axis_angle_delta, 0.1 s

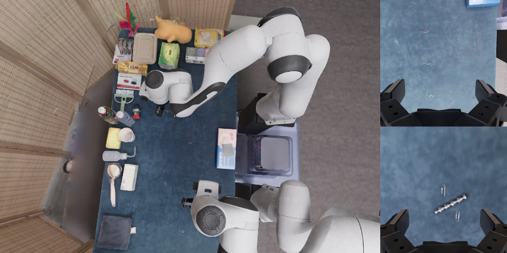R 557 -176 138, 0 -1 -100, -19 -98 1, 85. L 338 245 326, 3 2 -100, -100 3 -3, 85. Camera 394 123 1225, 2 -18 -98, -99 -11 0

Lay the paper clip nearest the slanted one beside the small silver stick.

right position: 0.0 0.1 0.0; rotation: 0.62 0.62 0.48 0.8; gripper: 8.5
